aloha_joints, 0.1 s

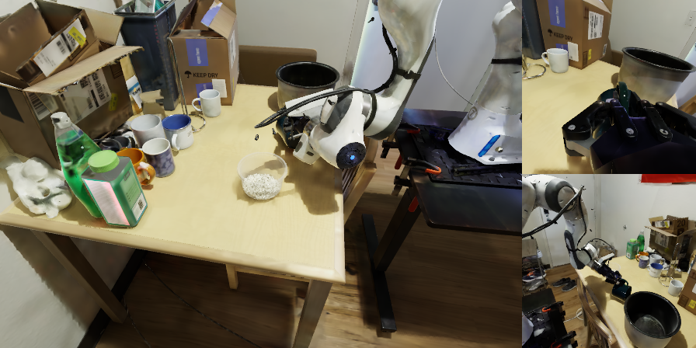R joints 14 39 9 -120 -87 99 -31, 561 -21 111, 36 -90 -26, -90 -40 14, 24. Camera 577 784 590, 9 -73 -68, -99 -12 0
[0.243, 0.681, 0.164, -2.090, -1.522, 1.721, -0.543, 0.28]

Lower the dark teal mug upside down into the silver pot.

[0.251, 0.710, 0.157, -2.061, -1.523, 1.709, -0.555, 0.00]
